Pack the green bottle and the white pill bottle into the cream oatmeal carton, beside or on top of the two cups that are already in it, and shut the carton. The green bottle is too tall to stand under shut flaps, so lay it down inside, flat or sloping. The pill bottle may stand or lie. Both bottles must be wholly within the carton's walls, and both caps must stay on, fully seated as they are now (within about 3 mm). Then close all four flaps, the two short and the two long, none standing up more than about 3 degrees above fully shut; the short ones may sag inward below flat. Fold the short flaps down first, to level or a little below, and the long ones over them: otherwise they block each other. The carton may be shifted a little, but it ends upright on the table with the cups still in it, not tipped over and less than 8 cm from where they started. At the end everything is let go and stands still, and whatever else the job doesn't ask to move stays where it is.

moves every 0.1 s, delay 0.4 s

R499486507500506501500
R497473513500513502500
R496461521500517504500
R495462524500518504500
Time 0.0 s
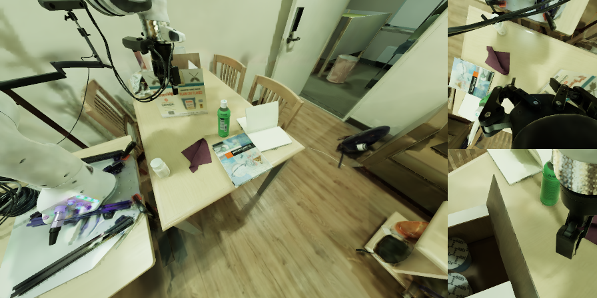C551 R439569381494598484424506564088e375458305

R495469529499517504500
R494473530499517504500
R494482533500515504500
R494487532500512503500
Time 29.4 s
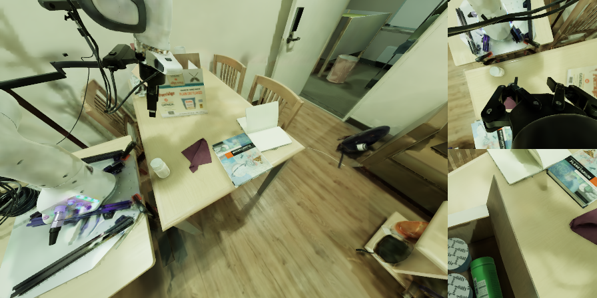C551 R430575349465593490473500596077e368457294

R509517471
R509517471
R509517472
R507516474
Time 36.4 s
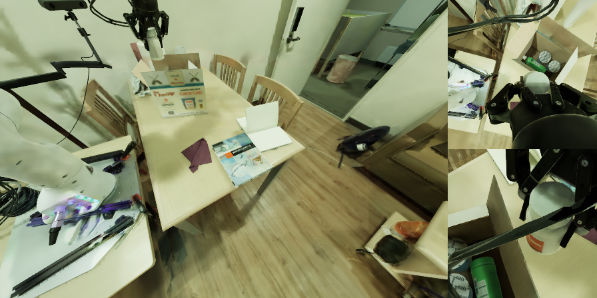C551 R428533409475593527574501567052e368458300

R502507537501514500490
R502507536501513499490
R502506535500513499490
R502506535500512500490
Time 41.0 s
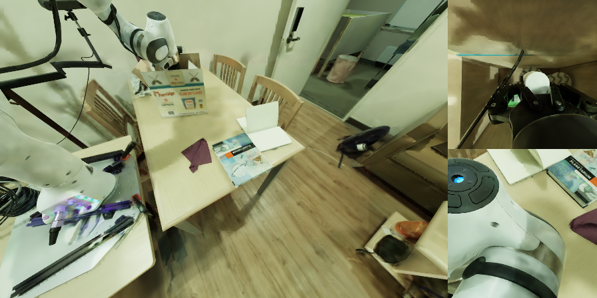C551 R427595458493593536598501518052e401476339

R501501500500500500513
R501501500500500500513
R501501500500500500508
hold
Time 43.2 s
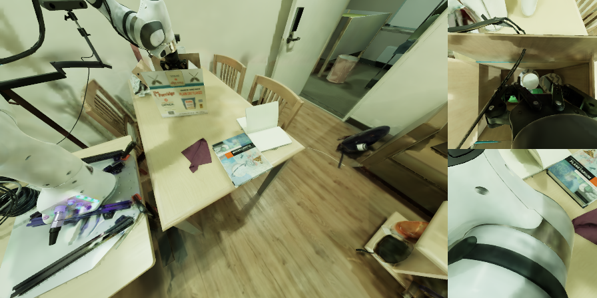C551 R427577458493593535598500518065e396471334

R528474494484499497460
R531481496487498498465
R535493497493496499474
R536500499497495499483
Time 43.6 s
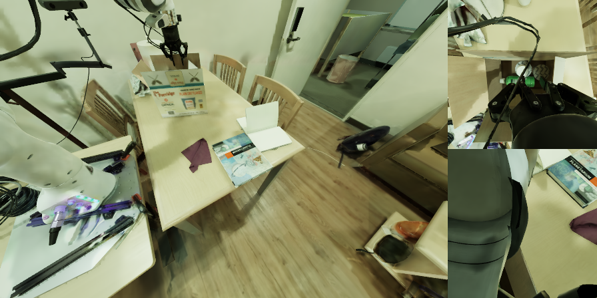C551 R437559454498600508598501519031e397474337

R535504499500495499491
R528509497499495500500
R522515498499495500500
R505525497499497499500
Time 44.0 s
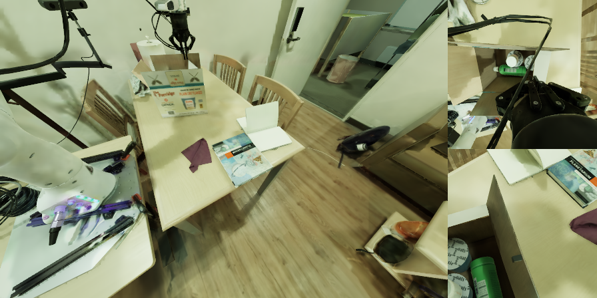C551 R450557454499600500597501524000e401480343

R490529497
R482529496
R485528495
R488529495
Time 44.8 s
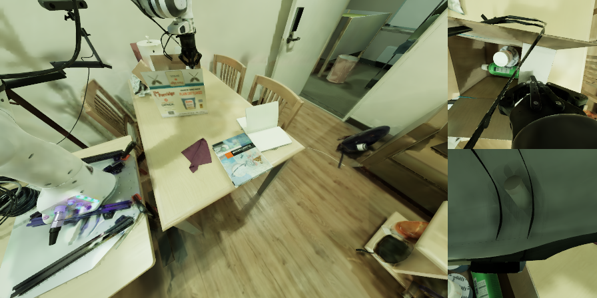C551 R451577452499600499595501531000e404483345

R467481492500497500500
R469482490500497499500
R471487490500497500500
R471487491500497500500
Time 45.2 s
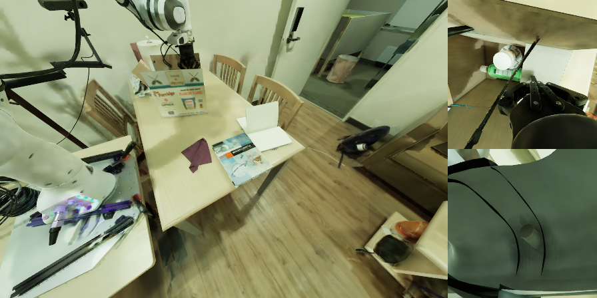C551 R445580451499600499594501533000e402481343

R470484491500497500500
R470484491500497500500
R470485490499497500500
R470485490499496500500
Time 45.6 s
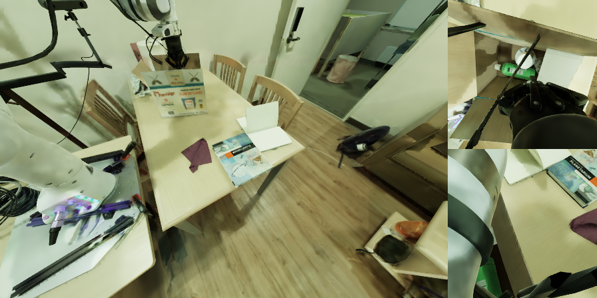C551 R432573448499600499593501538000e395473338

R470485491500496500500
R471485491500497499500
R471486490500497499500
R469486490499497500500
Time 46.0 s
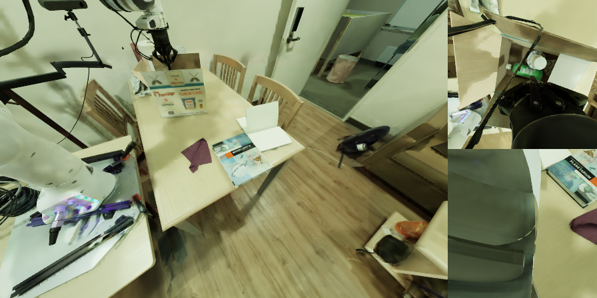C551 R419567445499600499590501543000e389468332

R471485490499497500500
R471485491499497500500
R469487491500497500500
R469489490500498500500
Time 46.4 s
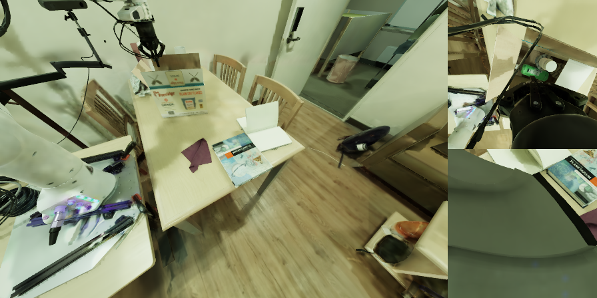C551 R404560442500600499587501549000e382464326

R469492490500498499500
R468494491499498499500
R467497492499498500500
R468497493500498500500
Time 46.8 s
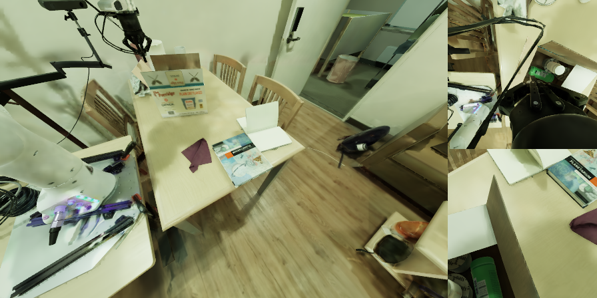C551 R392555439499600499585501553000e378462322

R469497492500498499500
R475510493
R482522495500499500500
R496534498
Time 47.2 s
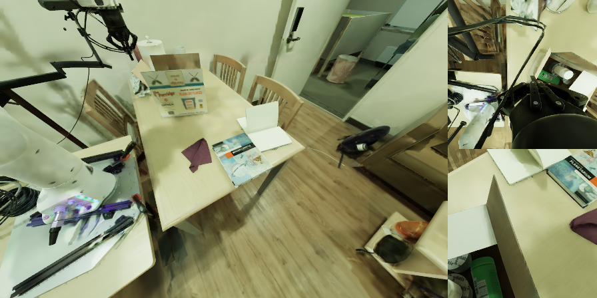C551 R376552436500600499582501557000e373460318

R501536500
R503534500
R513521502
R524509503
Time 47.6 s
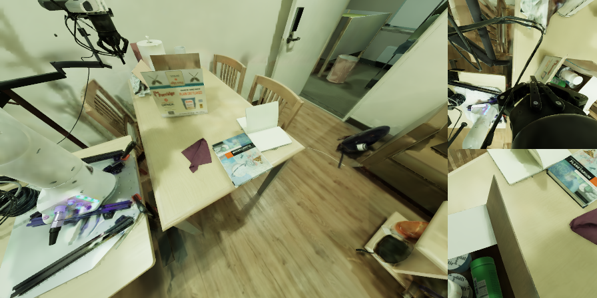C551 R370562434499600499581501558000e372461318

R533494504
R533488504
R532487503
R532488504
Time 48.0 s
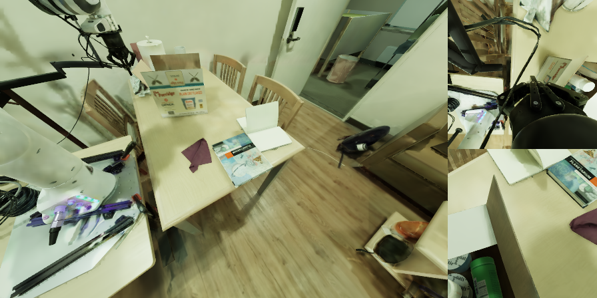C551 R375570435499600500582501558000e374462321

R532489504
R534496504
R535501504
R532511504
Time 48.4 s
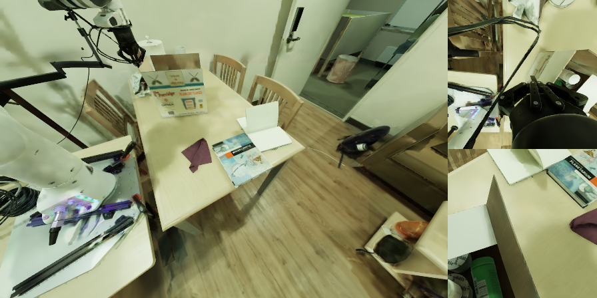C551 R388564437499600500582501558000e377462322

R530516505
R523522504
R516522502
R510520501
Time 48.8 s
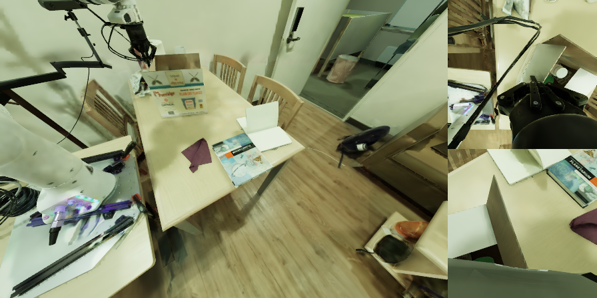C551 R403566440499600499582501558000e382464326

R508515500
R508512500
R506507500
R503507499
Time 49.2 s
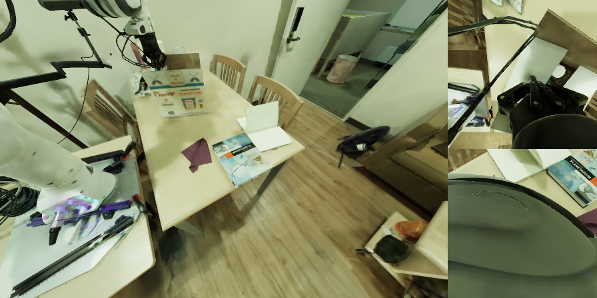C551 R409574441499600499581501558000e386466330

R502507499
R502508499
R502508499
R502507499
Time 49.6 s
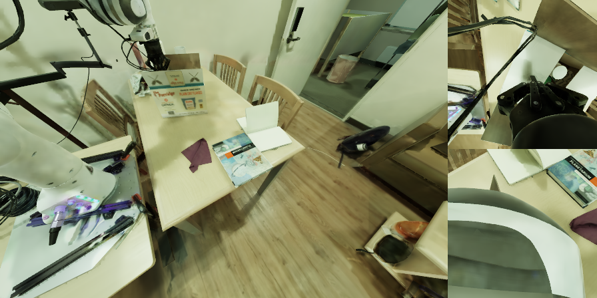C551 R410577442499600499581501558000e388468332

R502508499
R501505499
R501502499
hold
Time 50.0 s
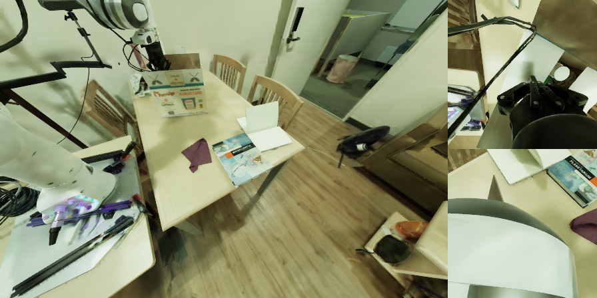C551 R411581442499600499581501558000e388468333

hold
hold
hold
hold
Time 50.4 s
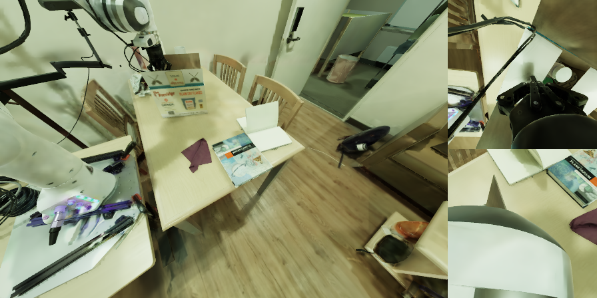C551 R411582442499600499581501558000e388469333

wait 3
R504480511
R508459522
R509446528
R508451528
R508458530
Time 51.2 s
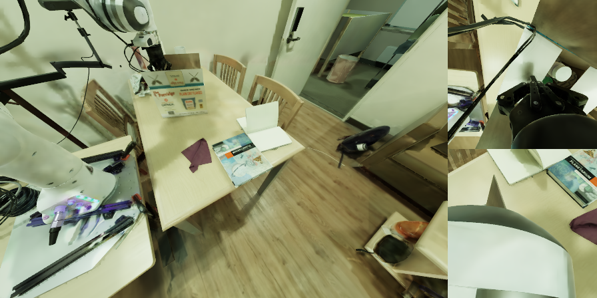C551 R412580443500600500582500558000e389469334

R508457531
R503470532
R499483533
R496496536
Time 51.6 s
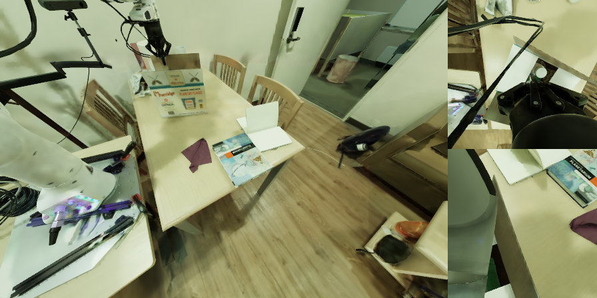C551 R415558454500600500582500558000e390472338

R496496536
R496504531
R497514526
R499527514
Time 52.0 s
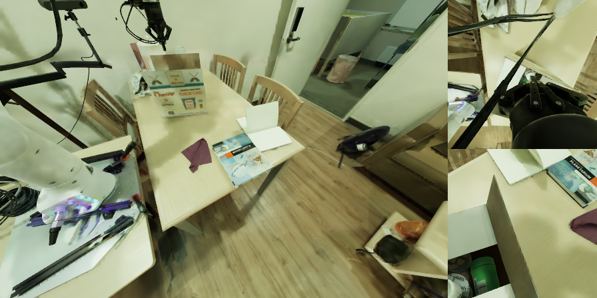C551 R415549468500600499582500558000e392481349

R501532503
R503524486
R504515474
R504507466
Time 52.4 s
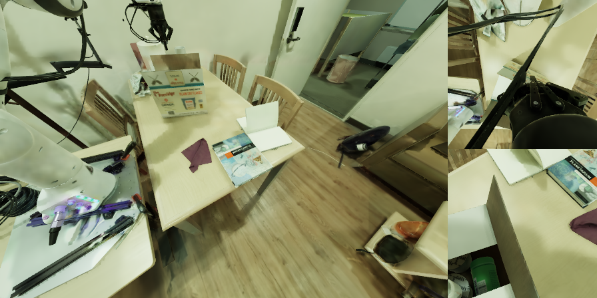C551 R413555478500600498582501558000e392490357

R503507466
R503510467
R503515470
R503519472
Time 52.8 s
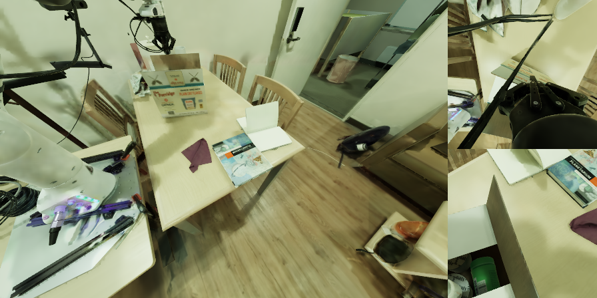C551 R416562467500600498582501558000e393483350

R502527479
R502530483
R501528491
R500523497
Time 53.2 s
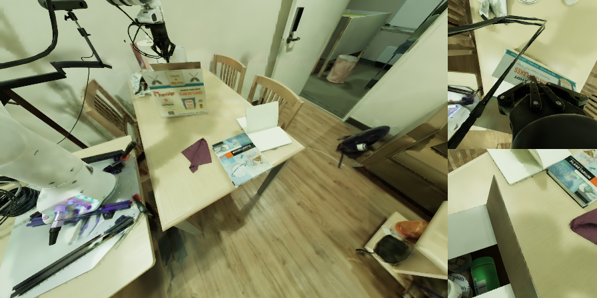C551 R418568456500600498582501558000e392475342

R500511501
R500504502
R506487487
R511473472
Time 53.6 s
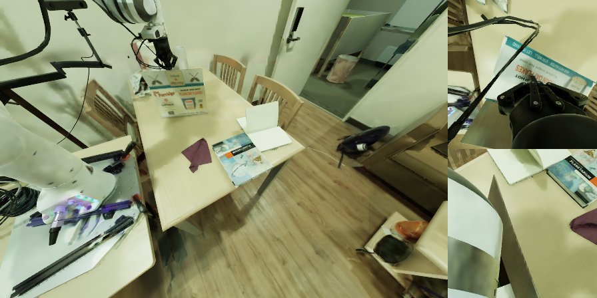C551 R418579451500600499582501558000e392473339

R514462461
R511464463
R510470466
R512470465
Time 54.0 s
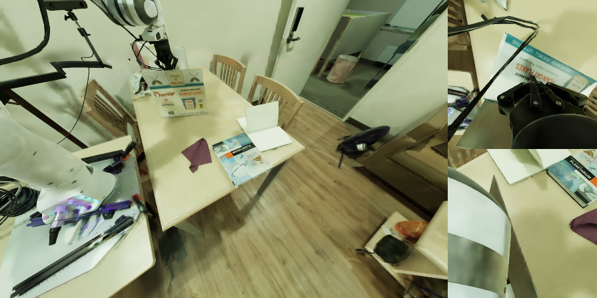C551 R421574446500600499582500558000e391471335

R511471466
R509475468
R507485470
R506490469
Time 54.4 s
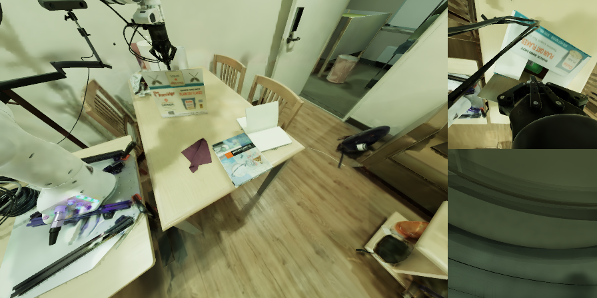C551 R427559430500600499582500558000e385463322

R504496467
R504499466
R504500467
R503514480
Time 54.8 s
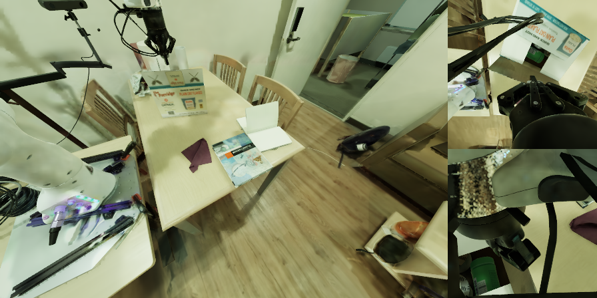C551 R431551417500600499582501558000e378459312

R501527490
R500537503
R500534508
R497515522
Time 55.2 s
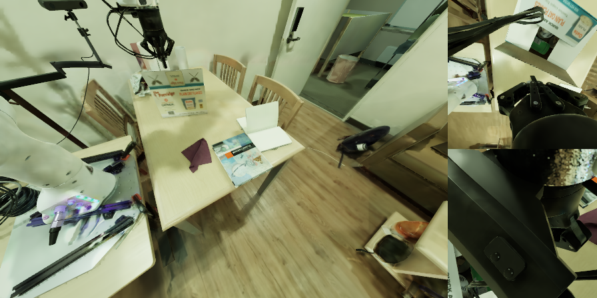C551 R433554403500600499582501558000e374458305

R495500532
R495492538
R496496534
R496503534
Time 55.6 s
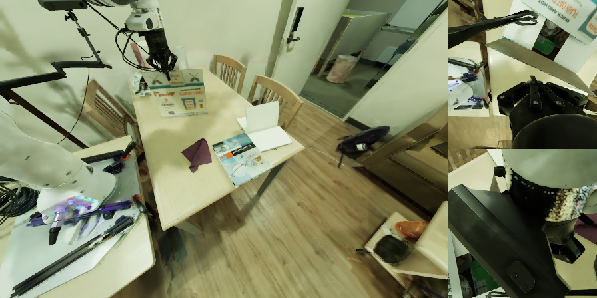C551 R433565406500600499582501558000e376459308

R495506535
R495513533
R497519530
R498525524
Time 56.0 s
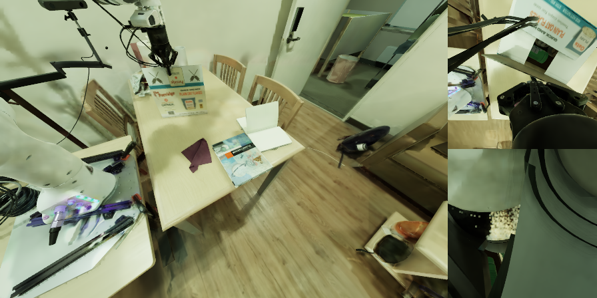C551 R430563421500600499582500558000e382461317

R498528520
R499527511
R500524506
R500512502
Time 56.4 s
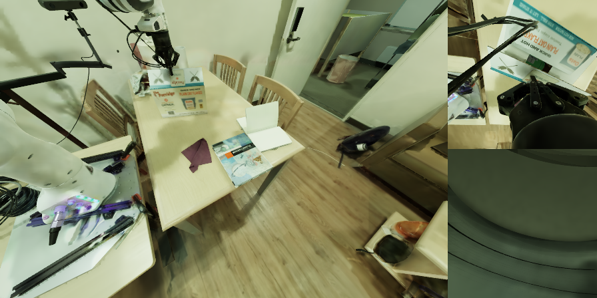C551 R428570433500600499582501558000e388465325

R500503502
R499481500500500500540
R499462498500500500540
R495447491500500500540
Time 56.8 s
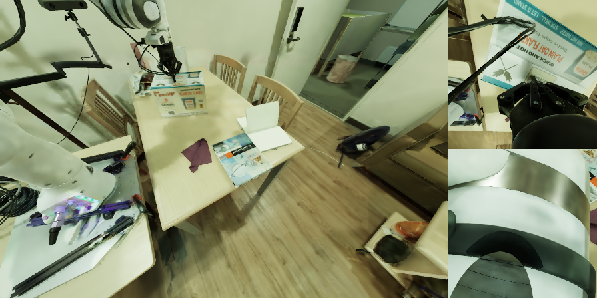C551 R427579436500600499582501558000e390467329

R492450487500500501540
R493456485500500501540
R494456486500500501540
R496473492500500500540
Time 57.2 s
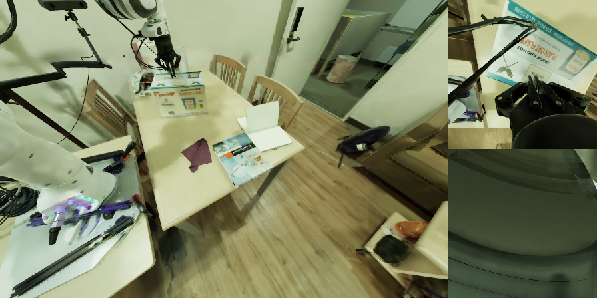C551 R426563433501600499582500558024e386464325

R497493498500499501540
R500507503500499501535
R501504503500500501527
R500498502500500500518
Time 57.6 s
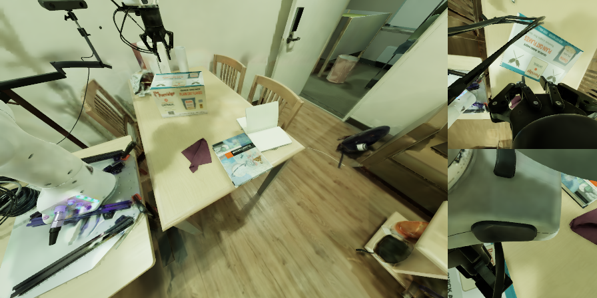C551 R424548428501600499582500557057e382461319

R499499501500500500510
hold
hold
hold
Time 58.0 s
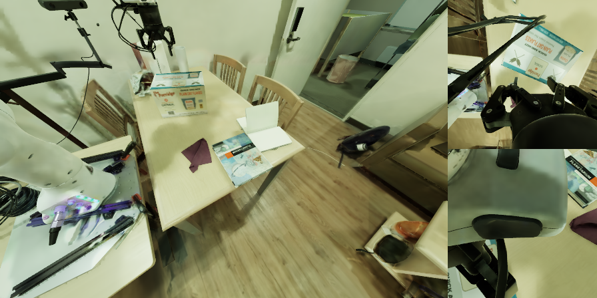C551 R425549429500600499582501558087e382461318

hold
hold
hold
hold
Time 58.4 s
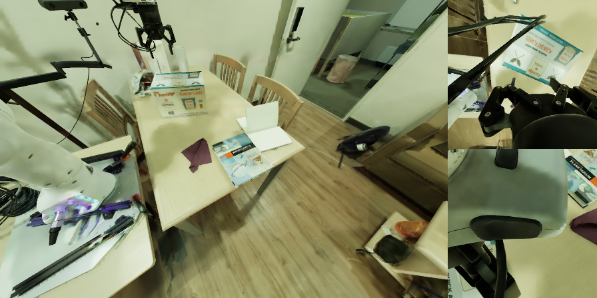C551 R424549429500600499582501558088e382461318

hold
hold
hold
hold
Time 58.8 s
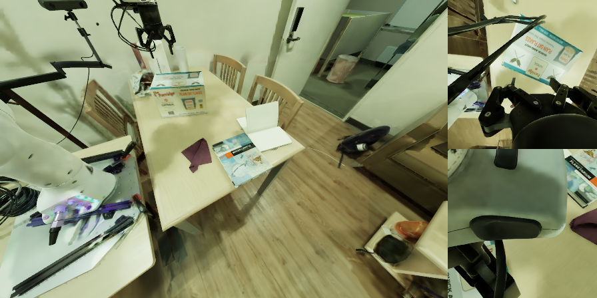C551 R424550429500600499582501558088e382461318

hold
hold
hold
hold
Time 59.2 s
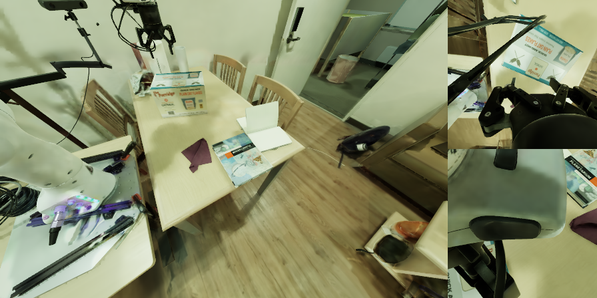C551 R424550429500600499582501558088e382461318

done
